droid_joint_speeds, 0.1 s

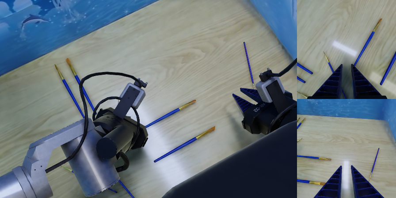R joints 43 -31 3 -138 -19 29 -84, 267 -279 111, 81 12 -57, 14 -99 -1, 23. L joints -65 40 -84 -105 40 48 52, 344 -33 52, 28 -45 -85, -85 -53 0, 22. Camera 149 30 874, 26 -14 -95, -48 -88 0

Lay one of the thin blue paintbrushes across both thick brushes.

[0.00, 0.00, 0.00, 0.00, 0.00, 0.00, 0.00, 0.79, 0.29, -0.04, 0.30, -0.09, -0.23, 0.59, -0.44, 0.79]
